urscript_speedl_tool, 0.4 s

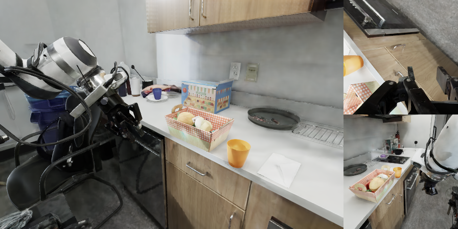R -122 264 490, 56 81 -17, -80 58 13, 38. Camera 587, -1 36 93, 100 2 0

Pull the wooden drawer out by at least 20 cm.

speedl(in_tool([-0.062, 0.012, 0.099, 0.22, -0.10, -0.23]), a=5)
rq_move(145)
